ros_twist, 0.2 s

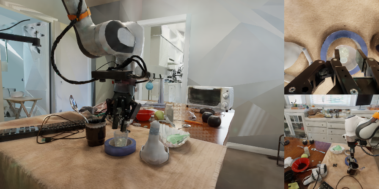R 466 37 84, -18 -4 -98, -25 97 0, 30. Camera 176 -395 244, 67 74 -9, 75 -67 3

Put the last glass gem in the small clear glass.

twist: {linear: {x: 0.046, y: 0.010, z: 0.167}, angular: {x: 0.00, y: 0.00, z: 0.00}}
gripper: {position: 0.033}
